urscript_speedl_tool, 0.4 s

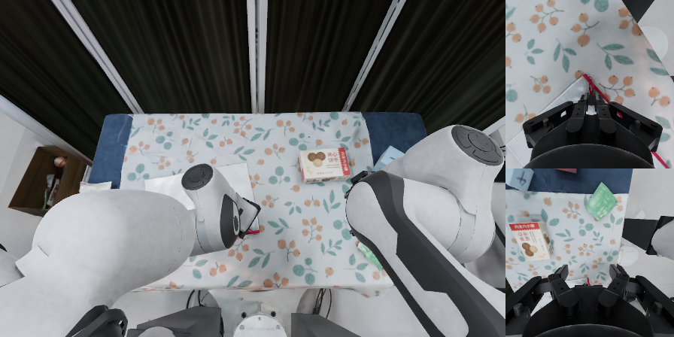R 215 642 153, -20 98 -4, 0 -4 -100, 78. L -57 837 165, 22 97 -12, -52 1 -85, 12. Camera 864, -3 92 39, 100 3 0

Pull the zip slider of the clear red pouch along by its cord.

speedl(in_tool([0.000, 0.000, 0.000, 0.00, 0.00, 0.00]), a=5) # right
rq_move(21) # right
speedl(in_tool([0.001, 0.000, 0.000, 0.01, 0.01, 0.01]), a=5) # left
rq_move(254) # left
